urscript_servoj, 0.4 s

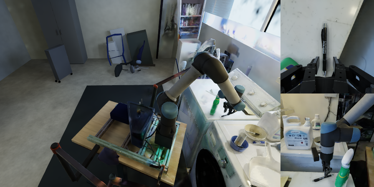R joints -148 -53 101 -140 -85 -13, 452 460 57, -1 8 -100, 71 -70 -7, 30. Camera 138 -794 1009, -34 73 -59, 91 42 0
servoj([-2.5859, -0.9181, 1.7631, -2.4472, -1.4922, -0.2297])
rq_move(165)

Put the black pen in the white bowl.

servoj([-2.5713, -0.8584, 1.7073, -2.4078, -1.5023, -0.2159])
rq_move(164)
